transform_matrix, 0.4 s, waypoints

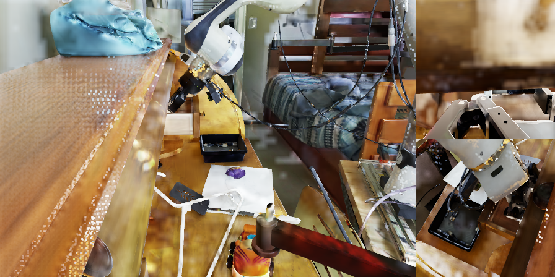R 746 -78 202, 62 23 -75, -32 95 3, 49. Camera 375 808 512, 22 -89 -39, -97 -24 0
matrix: -0.713 -0.319 0.625 0.746 -0.220 0.947 0.232 -0.078 -0.666 0.028 -0.745 0.202; gripper: 0.049

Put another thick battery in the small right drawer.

matrix: -0.708 -0.310 0.635 0.747 -0.230 0.951 0.207 -0.078 -0.668 0.000 -0.744 0.199; gripper: 0.008
